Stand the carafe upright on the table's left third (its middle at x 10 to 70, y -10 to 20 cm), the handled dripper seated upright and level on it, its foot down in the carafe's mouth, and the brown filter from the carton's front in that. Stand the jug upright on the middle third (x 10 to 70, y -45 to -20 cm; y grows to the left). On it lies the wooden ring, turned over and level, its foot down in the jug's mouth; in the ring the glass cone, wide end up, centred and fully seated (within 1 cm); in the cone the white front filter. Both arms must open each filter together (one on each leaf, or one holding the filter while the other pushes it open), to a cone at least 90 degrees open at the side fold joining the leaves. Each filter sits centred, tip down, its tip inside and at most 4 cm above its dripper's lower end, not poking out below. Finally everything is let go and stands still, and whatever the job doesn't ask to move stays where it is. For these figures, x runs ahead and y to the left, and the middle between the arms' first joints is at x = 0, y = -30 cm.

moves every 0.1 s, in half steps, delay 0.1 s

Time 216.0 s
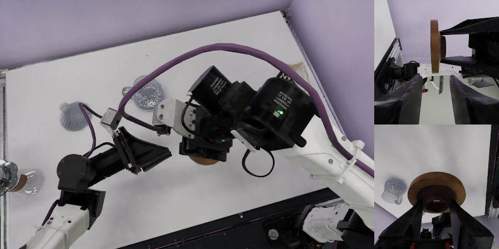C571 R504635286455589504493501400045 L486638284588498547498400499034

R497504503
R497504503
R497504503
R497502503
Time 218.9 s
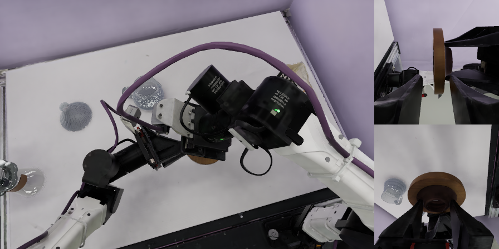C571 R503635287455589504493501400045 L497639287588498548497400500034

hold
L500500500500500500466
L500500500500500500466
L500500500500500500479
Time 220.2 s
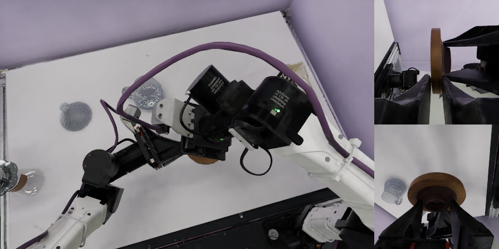C571 R503635287455589504493501400045 L497639287588497548497400498013

R500500498498500500511
hold
R503506497 L499496498
R503506497 L499496498
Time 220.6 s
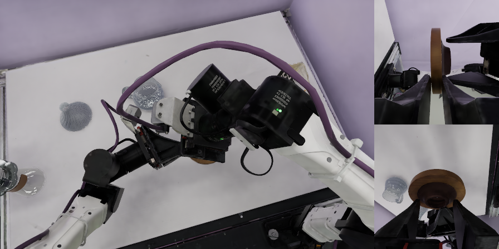C571 R503635287454589505493502400056 L497639287588497548498400499013

R503506497 L499496498
R503506497 L500496498
R503506497 L500496498
R503504497 L500496498
R503504497 L498496500
R503504497 L498496500
R503502497 L500496498
R503502497 L500496498
L500496498
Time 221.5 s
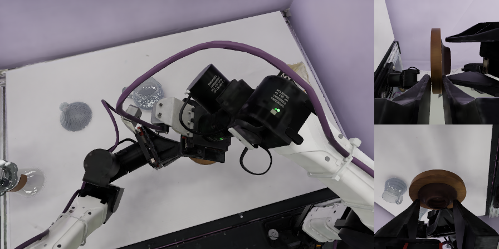C571 R503635287455589505493501400056 L497640287588498547497400500013

L498496500
L498496500
L500496498
L500496498
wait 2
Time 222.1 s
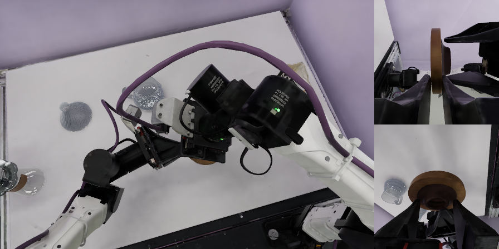C571 R503635287455589504493501400056 L497639287588497547497400500013

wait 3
R508490500
R515478500
R525458498500504506500
R527438499503506511500
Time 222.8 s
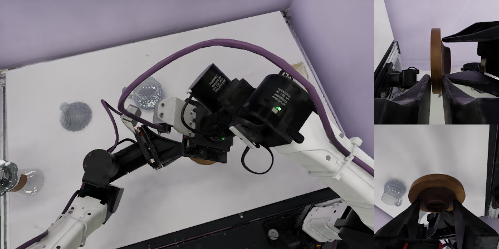C571 R505635287456590503492500400056 L497639287588497547497400499013

R519438499505516530500
R511436497508524550500
R503438497510532565500 L494502509514494512490
R491432502514538576500 L489502518527488525490
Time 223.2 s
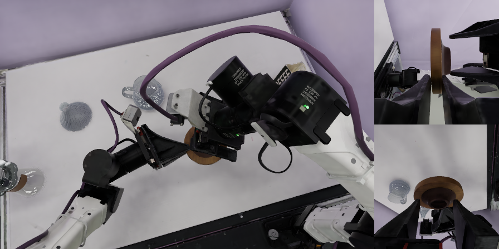C571 R509631287449586506484497401056 L497639287588497547497400499013

R472428513515538580500 L480500530549480543490
R464432522514540582500 L475498541566474558490
R462432527514540582500 L468500554576470567490
R464428528514540584500 L464510559578466574490
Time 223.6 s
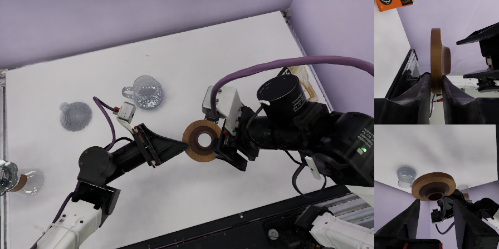C571 R511628285428566521466493406056 L496637288585502553515403480013

R468416527515542586500 L464520561577464577490
R470408528517542587500 L461522562579462580490
R476404529517544587500 L459516562581462580490
R481404532519546587500 L462506559583464581490
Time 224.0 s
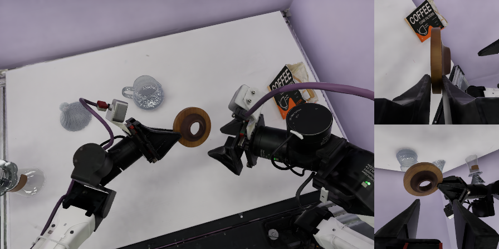C571 R509626286416541537453481414056 L490639296573507568550426454013

R484404531517548587500 L464500559582468583490
R489400528517548589500 L462496559582468583490
R495394528516550591500 L459500562579470588490
R505392530516552593500 L457502565576470592490
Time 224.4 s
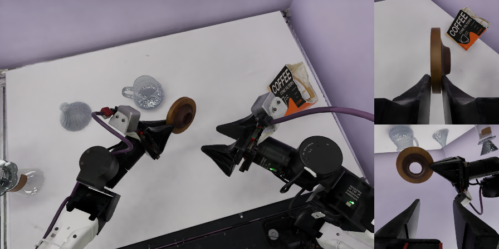C571 R507623288416513553446468422056 L486641303561507579577469444013

R512394528517550589500 L458518568566470597490
R518396527516550584500 L457530570556470603490
R523402524514544574500 L459534572549470605490
R526414521510536565500 L457526572545470606490
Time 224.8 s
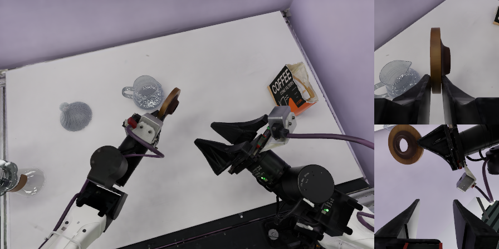C571 R504617289427487567444455431056 L480645310548509587585521452013

R529428518508528550500 L455526571543470608490
R528440511505520536500 L456526569543468608490
R523450506505512528500 L456526569542468610490
R518464503503508519500 L456524567542468610490
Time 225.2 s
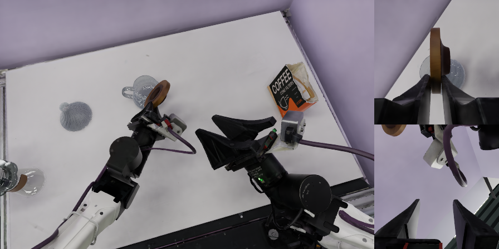C571 R506612292438474574445448435056 L474653319531514594567567468013

R515470500502506517500 L455516565543470608490
R513474499502506515500 L455508563543470606490
R511478499501504513500 L464506551539474590490
R507484498502502509500 L471506542535478575490
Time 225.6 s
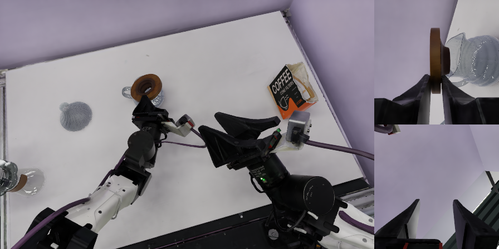C571 R507609292442470576446445437056 L468662328513513598526595484013

R505492497 L481500524529486549490
R503496497 L488494514524490529490
L494484509519494513490
L497480505515496506490
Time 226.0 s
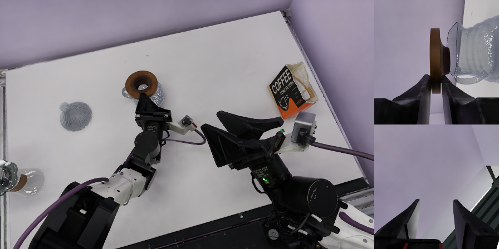C571 R508607292444467576447444437056 L465666332506507600502600493013

R498504500 L499486506512498503490
R496506499 L499494506508498502490
R498506500 L499496506508498502490
R498506500 L501498504506498501490
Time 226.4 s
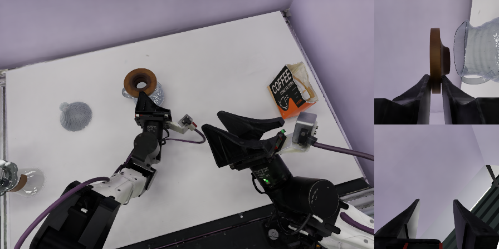C571 R508607292444467576447443437056 L465664332505504600501600496013

R498504501 L501500504
hold
hold
hold
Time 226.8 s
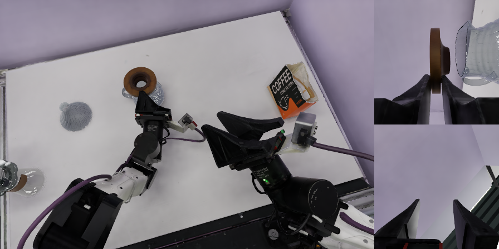C571 R508607292444467576447444437056 L465664333504501600500600499013

hold
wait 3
L504512501
L507518504
L511524505
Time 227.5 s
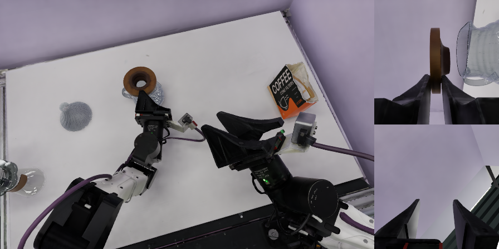C571 R508607292443467576447444436056 L465664333504501600500600499013

L512522503
L512512501
L511508499
L511508499
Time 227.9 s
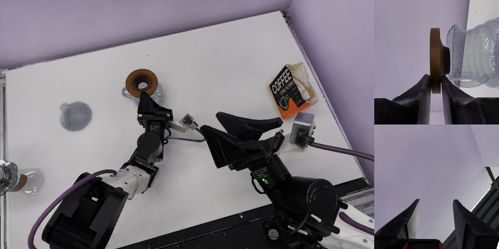C571 R508608292443468576447444436056 L466668334503502600499600498013

L509512498
L507510498
L507504498
L507496498
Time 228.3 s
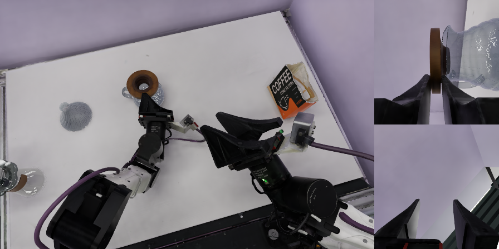C571 R508608292443468576447444436056 L466670334503502600499600498013

L507494498
L507496498
L507496498
L507496498
L505498497
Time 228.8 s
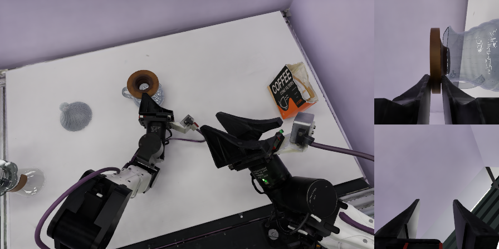C571 R508608292443468576447444436056 L466670334504502600500600498013

hold
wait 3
L498504500
L498508500
L500512500
